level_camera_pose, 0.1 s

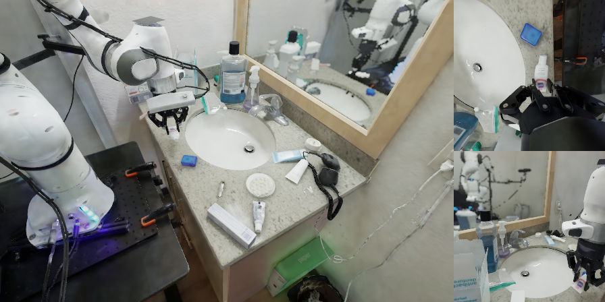R -188 506 624, 2 100 -1, -93 2 -37, 34. Camera 572, 1 70 71, 100 -2 0
R453627406502600499407502463034

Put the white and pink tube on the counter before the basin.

R451632409501600500406500466000
